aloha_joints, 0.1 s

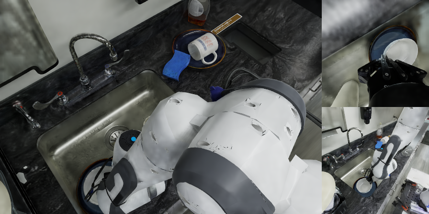R joints -4 25 19 -146 19 177 21, 450 135 -84, 8 19 -98, 48 86 20, 6. Camera 173 177 855, 40 -31 -86, -62 -79 0
[-0.074, 0.444, 0.329, -2.540, 0.328, 3.087, 0.360, 0.07]

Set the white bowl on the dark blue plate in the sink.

[-0.076, 0.436, 0.328, -2.556, 0.339, 3.100, 0.340, 0.34]
